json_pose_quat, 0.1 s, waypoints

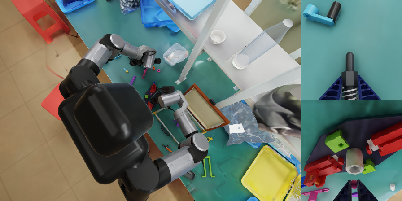R 277 105 64, -9 40 -91, -97 -23 0, 10. L 328 454 17, -20 67 -71, 96 29 0, 22. Camera 118 -109 1044, 13 19 -97, 81 -58 0
{"right": {"position": [0.277, 0.105, 0.064], "rotation": [0.131, -0.766, 0.608, 0.163], "gripper": 0.010}, "left": {"position": [0.328, 0.454, 0.017], "rotation": [0.305, -0.553, -0.742, -0.226], "gripper": 0.022}}

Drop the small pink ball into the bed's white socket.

{"right": {"position": [0.278, 0.102, 0.060], "rotation": [0.129, -0.771, 0.602, 0.161], "gripper": 0.000}, "left": {"position": [0.329, 0.453, 0.017], "rotation": [0.308, -0.553, -0.741, -0.227], "gripper": 0.000}}
